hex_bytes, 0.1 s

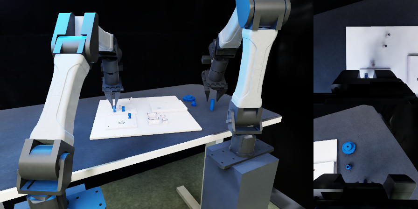R 239 293 852, -1 84 54, 100 0 1, 40. L -179 303 803, -6 94 33, 99 0 16, 7. Camera 344, 0 35 94, 100 1 0

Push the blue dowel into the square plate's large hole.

8008008008008008007607FA7F9806800800800FFF
